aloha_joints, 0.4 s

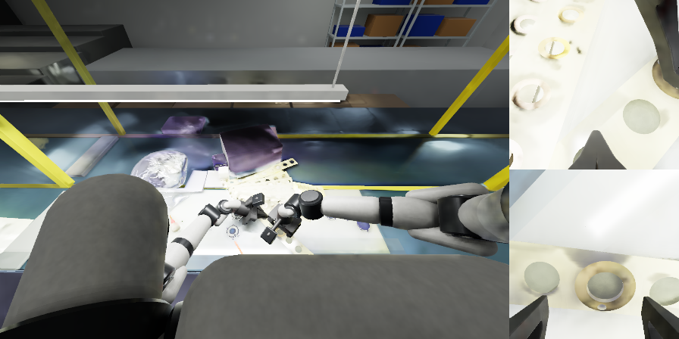R joints -34 35 -76 -100 -48 16 -66, 375 -43 37, -2 -1 -100, 67 75 -2, 57. L joints 0 22 -21 -77 -13 -16 -65, 444 17 15, -1 -85 -52, -100 2 -2, 0. Torso joints 706. Base. Camera 63 59 685, 70 1 -72, 0 -100 -1
[0.001, 0.387, -0.364, -1.337, -0.224, -0.283, -1.126, 0.00, -0.588, 0.603, -1.334, -1.745, -0.833, 0.282, -1.157, 0.63, 0.706, 0.000, 0.000, 0.000]

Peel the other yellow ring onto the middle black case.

[0.001, 0.387, -0.364, -1.337, -0.224, -0.283, -1.126, 0.00, -0.585, 0.600, -1.334, -1.742, -0.837, 0.277, -1.151, 0.65, 0.706, 0.000, 0.000, -0.001]
